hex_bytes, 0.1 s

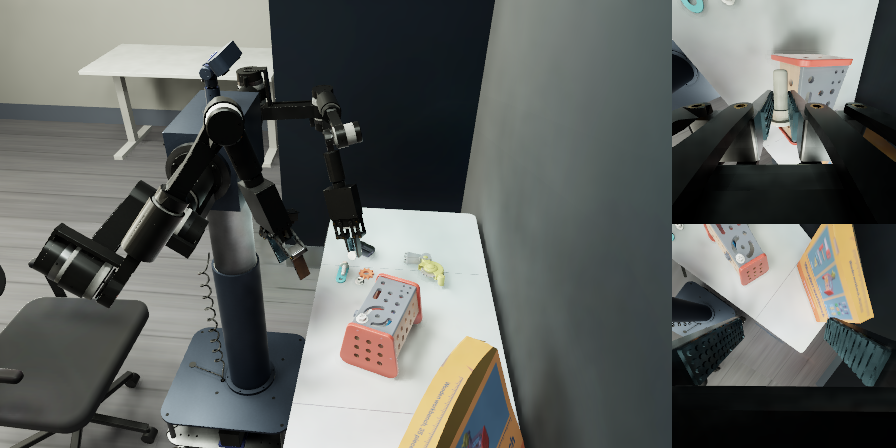R -85 679 831, 32 95 -6, 51 -22 -83, 84. L 57 957 1251, 23 92 -31, 86 -34 -38, 16. Camera 1198, 0 56 83, 100 0 0

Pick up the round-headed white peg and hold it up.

8008008008008008000007EB7FB7FA7F57FF814E2B
